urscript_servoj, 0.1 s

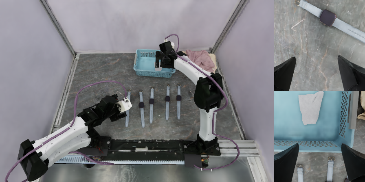R joints 26 123 105 -35 20 21, 505 -107 132, 67 -3 -74, -3 -100 1, 86. L joints -40 42 24 -28 -10 32, 198 199 93, 63 -32 -71, -76 -46 -46, 86. Camera -128 25 869, 50 6 -87, 6 -100 -3
servoj([0.4526, 2.1386, 1.8402, -0.6075, 0.3482, 0.3619]) # right
rq_move(2) # right
servoj([-0.7021, 0.7343, 0.4127, -0.4863, -0.1796, 0.5518]) # left
rq_move(2) # left

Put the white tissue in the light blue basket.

servoj([0.4704, 2.0417, 1.7703, -0.5793, 0.3826, 0.3706]) # right
rq_move(1) # right
rq_move(1) # left
